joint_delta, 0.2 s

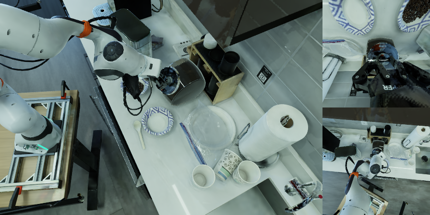R joints 46 -1 -30 -139 24 171 -31, 589 151 173, 49 21 -85, -39 92 1, 42. Camera 544 -410 988, 3 46 -89, 100 -6 0

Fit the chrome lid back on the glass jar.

R501511501504503505499459
